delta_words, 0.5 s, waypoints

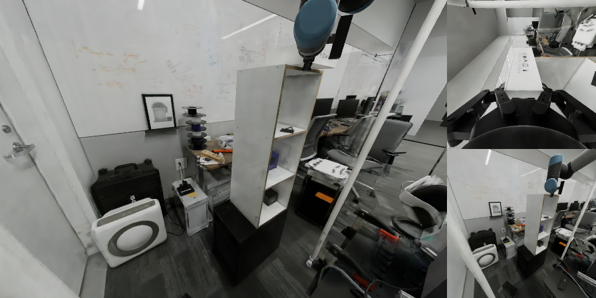R 321 -125 623, 48 0 88, 0 100 0, 66. Camera 216, 1 40 92, 100 -2 0

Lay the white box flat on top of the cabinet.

R left 4 down 4 away 6 tipaway 0 close 40
